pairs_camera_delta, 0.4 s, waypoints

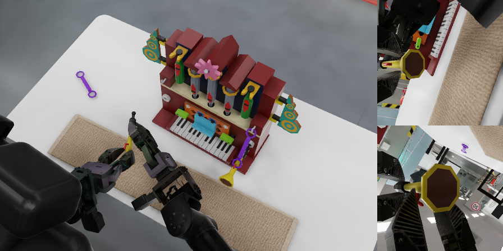R -152 -2 1176, -55 -78 31, -39 -9 -92, 18. L -172 69 1164, 40 -42 81, -91 -11 39, 26. Camera 1204, 0 -49 -87

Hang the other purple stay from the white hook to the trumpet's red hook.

R: position x=+12 y=-8 z=+24 rotation rx=-4.1 ry=-3.2 rz=+6.7 grip=-13 | L: position x=-40 y=-15 z=+9 rotation rx=-4.9 ry=-4.8 rz=-4.2 grip=+1
